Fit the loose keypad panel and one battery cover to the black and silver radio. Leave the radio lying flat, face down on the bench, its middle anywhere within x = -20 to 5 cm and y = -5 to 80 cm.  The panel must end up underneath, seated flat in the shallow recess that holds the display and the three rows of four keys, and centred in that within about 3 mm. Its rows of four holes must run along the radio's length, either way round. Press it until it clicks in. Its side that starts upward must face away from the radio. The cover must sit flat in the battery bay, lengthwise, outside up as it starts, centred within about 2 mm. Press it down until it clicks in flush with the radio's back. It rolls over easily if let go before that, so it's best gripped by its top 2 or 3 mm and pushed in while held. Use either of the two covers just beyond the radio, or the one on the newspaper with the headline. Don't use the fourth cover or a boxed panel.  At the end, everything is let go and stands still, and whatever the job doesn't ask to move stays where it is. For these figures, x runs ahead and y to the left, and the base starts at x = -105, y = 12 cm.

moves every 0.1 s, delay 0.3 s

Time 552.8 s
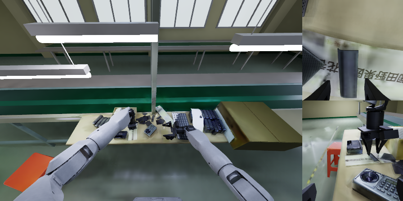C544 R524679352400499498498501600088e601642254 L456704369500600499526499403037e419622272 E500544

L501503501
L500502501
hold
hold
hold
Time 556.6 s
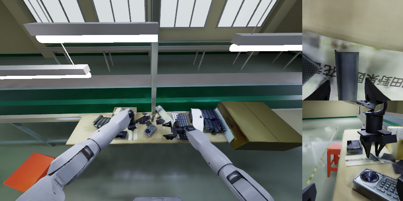C544 R524679352400499498498501600088e601642254 L456706370500600499526499403037e420622272 E500544

hold
hold
R500502500
R500502500
R500502500
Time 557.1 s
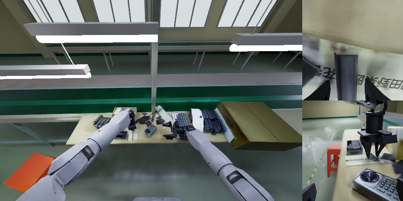C544 R524679352400499498498501600088e601642254 L457706370500600499526499403037e420622272 E500544

hold
hold
hold
hold
hold
hold
hold
hold
hold
hold
hold
hold
hold
hold
hold
L500501500
hold
hold
hold
hold
hold
hold
hold
hold
hold
hold
hold
hold
hold
hold
hold
hold
hold
hold
hold
R500502500
hold
hold
hold
hold
hold
hold
L500500500
hold
hold
hold
hold
hold
hold
hold
hold
hold
hold
hold
hold
hold
hold
hold
hold
hold
hold
hold
hold
hold
hold
hold
hold
R500502500
hold
L500501500
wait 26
L500501500500500500479
L500501500500500500479
L500502500500500500489
L499502500
L499502499
L499502499
L499502500500500500506
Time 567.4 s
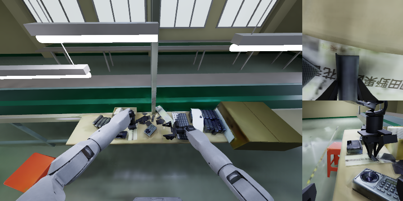C544 R524679352400499498498501600088e601642254 L457705369500600499526499403021e419622272 E500544

L500502500
L500502499
R501502500 L500502500
L500502500
hold
hold
L500502500
L500502500
hold
hold
L500502500
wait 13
L500498500
L500494500
L498487499
L496482499
L488478493501502500500
L481478487501504500500
L467483476500507501500
L458489467499508501500
L452495460499509501500
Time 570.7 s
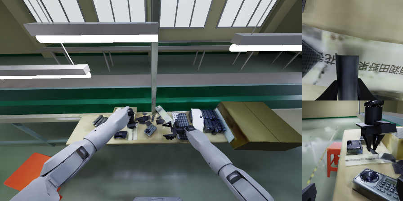C544 R524679352400499498498501600088e601642254 L455696368501600500523500403021e412619268 E500544

L451499458499510501500
L458504465499508501500
L466507472500506501500e476495472
L480510483500504500500e488501481
L493514487499503500500
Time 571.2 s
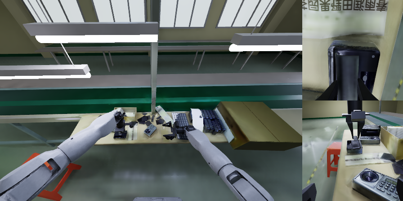C544 R524679352400499498498501600089e601642254 L435692350500600499507499400021e395613256 E500544

L499515492
L500510498
L501506500
L500504500
L500503500
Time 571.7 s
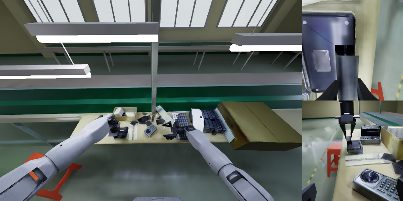C544 R524679352400499498498501600089e601642254 L430695346500600499503499400021e390612249 E500544

L500503500
L500503500
L501503500
L501503500
L500502500
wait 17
L501504499
L500507499
L500508498
L501510498
L502510499
L502509499
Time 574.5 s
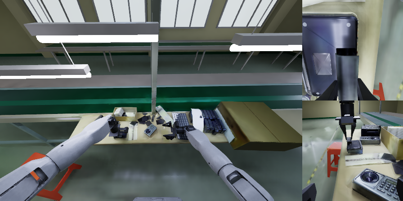C544 R524679352400499498498501600089e601642254 L430696346500600500503500400021e390613249 E500544

L502507499
L501507499
L501508499
L501509499
L500510499
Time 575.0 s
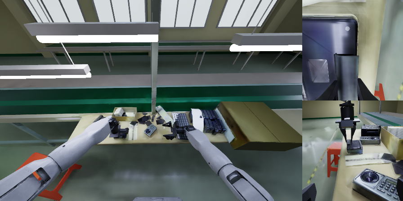C544 R524679352400499498498501600089e601642254 L430699346500600500503500400021e391614249 E500544

L501510498
L500511498
L500500500
hold
hold
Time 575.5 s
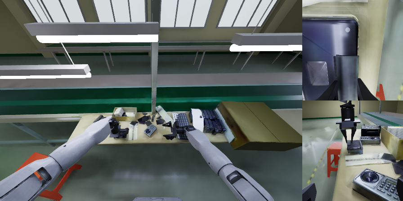C544 R524679352400499498498501600089e601642254 L430700346501600499503499400021e392614250 E500544

L500502499
L501500499
L501498499
L500499500
hold
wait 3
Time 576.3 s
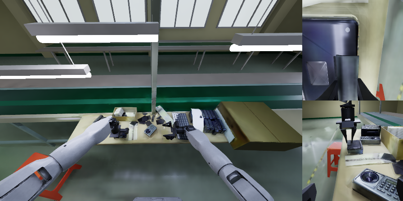C544 R524679352400499498498501600089e601642254 L430700346500600499503499400021e392614250 E500544

hold
hold
hold
hold
R500502499
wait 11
R499502500
hold
hold
hold
L500499500
L500496500
L500497500
hold
hold
hold
hold
hold
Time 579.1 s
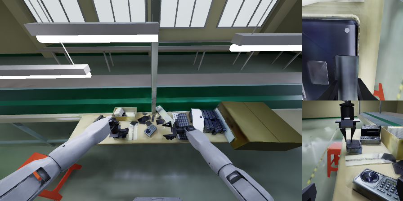C544 R524679352400499498498501600089e601642254 L430699346500600499503499400021e391614250 E500544

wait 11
L500502500
hold
hold
hold
hold
L500502500
hold
hold
L500504500
L500507500
L500508499
L500508499
L501509499
R501502500 L501509500
L500509500
L500510499
L500510498
L500512498
L500513498
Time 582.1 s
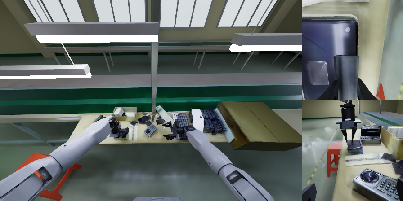C544 R524679352400499498498501600089e601642254 L430700347500600499503499400021e392614250 E500544

L500514497
L500500500
L500500500
hold
L500504498
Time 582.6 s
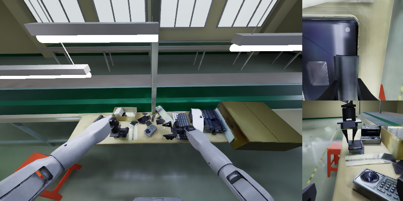C544 R524679352400499498498501600089e601642254 L430700348501600500503500400021e392615251 E500544

L500502498
L500501498
L500501498
L500502498
L499503498
L500503498
L500503498
L500503499
L500502499
L500502499
L499502499
L500502499
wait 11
L500502501
hold
hold
L500502500
L500502500500500499514
L500501500500500499512
L500496501501500500507
L500491501
L499483501
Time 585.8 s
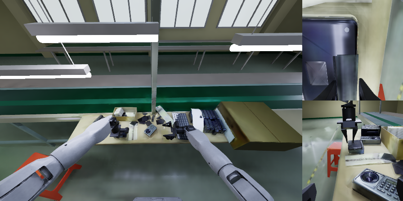C544 R524679352400499498498501600089e601642254 L430700347501600499503499400032e392614251 E500544

L498478501
L498475502
L498474503
L498481503
L499488502
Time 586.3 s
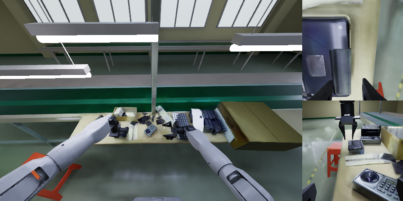C544 R524679352400499498498501600089e601642254 L431693346500600498502498400032e390612250 E500544

L500495501
hold
hold
hold
hold
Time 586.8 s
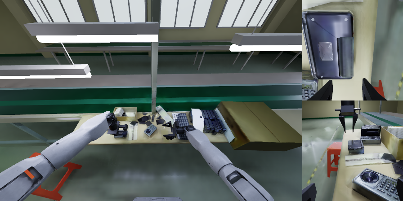C544 R524679352400499498498501600089e601642254 L430687347500600499502499400032e388609250 E500544

hold
hold
hold
hold
hold
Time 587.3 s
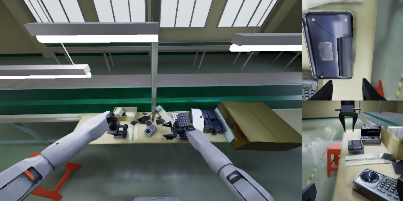C544 R524679352400499498498501600089e601642254 L430687347500600499503499400032e388609250 E500544

hold
hold
hold
hold
hold
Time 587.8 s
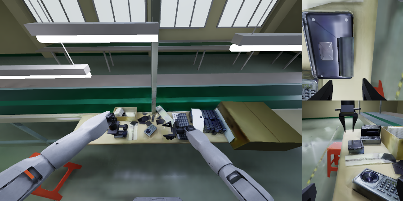C544 R524679352400499498498501600089e601642254 L430687347500600499503499400032e388609250 E500544

hold
hold
hold
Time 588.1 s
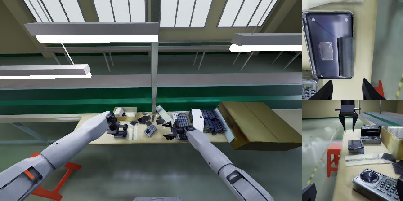C544 R524679352400499498498501600089e601642254 L430687347500600499503499400032e388609250 E500544

hold
L500502500
hold
L500502500
hold
L500502500
hold
L500502500
L500502500
hold
L500502500
done
